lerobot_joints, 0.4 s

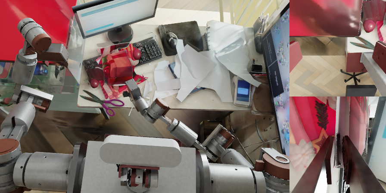R joints 123 -97 -145 -79 -7 52 -54, 479 100 50, 74 43 -51, 45 25 86, 9. L joints -130 -75 113 -113 -40 139 -43, 476 425 246, 2 0 -100, 0 -100 0, 84. Camera -1 -4 1236, 33 1 -94, 6 -100 2
{"right_j1.pos": 123.5, "right_j2.pos": -97.2, "right_j3.pos": -145.4, "right_j4.pos": -79.0, "right_j5.pos": -6.7, "right_j6.pos": 51.6, "right_j7.pos": -54.2, "right_grip.pos": 10, "left_j1.pos": -129.5, "left_j2.pos": -75.1, "left_j3.pos": 113.2, "left_j4.pos": -113.3, "left_j5.pos": -40.3, "left_j6.pos": 138.7, "left_j7.pos": -42.8, "left_grip.pos": 100}

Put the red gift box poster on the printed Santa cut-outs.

{"right_j1.pos": 123.3, "right_j2.pos": -97.1, "right_j3.pos": -145.3, "right_j4.pos": -79.2, "right_j5.pos": -6.7, "right_j6.pos": 51.8, "right_j7.pos": -54.7, "right_grip.pos": 57, "left_j1.pos": -129.3, "left_j2.pos": -75.0, "left_j3.pos": 113.1, "left_j4.pos": -113.5, "left_j5.pos": -40.4, "left_j6.pos": 138.8, "left_j7.pos": -42.8, "left_grip.pos": 100}
